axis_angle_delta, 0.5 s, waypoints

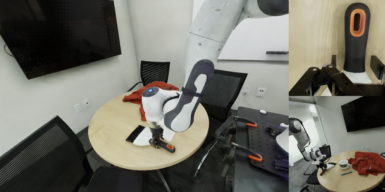R 528 186 24, 0 -13 -99, 0 99 -13, 60. Camera 295 570 570, 54 -69 -47, -82 -56 -11

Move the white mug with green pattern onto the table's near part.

position: -0.3 0.3 2.4; rotation: 0.81 0.58 0.01 0.2; gripper: 6.0
